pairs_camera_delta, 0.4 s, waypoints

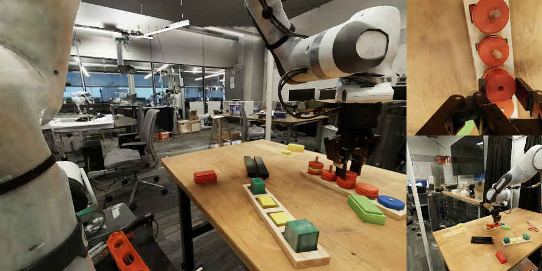R 358 89 412, 3 98 22, 98 -7 17, 36. Camera 237, -3 -98 -21

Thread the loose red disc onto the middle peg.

position x=+2 y=-1 z=+1 rotation rx=+0.0 ry=+0.1 rz=+0.0 grip=-36
